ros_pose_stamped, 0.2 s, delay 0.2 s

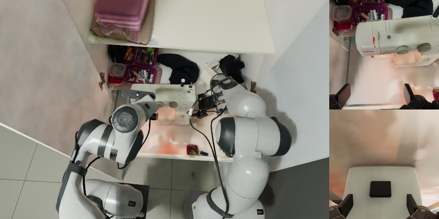R 539 -102 71, -6 70 -71, -100 -8 1, 90. L 345 156 378, 45 2 -89, -1 -100 -3, 90. Camera 7 35 1168, 42 2 -91, 9 -100 2
right_pose: {position: {x: 0.5389, y: -0.1020, z: 0.0711}, orientation: {x: -0.678, y: 0.627, z: 0.284, w: 0.257}}
right_gripper: {position: 0.0896}
left_pose: {position: {x: 0.3450, y: 0.1557, z: 0.3781}, orientation: {x: -0.973, y: 0.011, z: -0.231, w: 0.015}}
left_gripper: {position: 0.0896}

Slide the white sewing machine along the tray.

right_pose: {position: {x: 0.5361, y: -0.0703, z: 0.0708}, orientation: {x: -0.679, y: 0.631, z: 0.277, w: 0.254}}
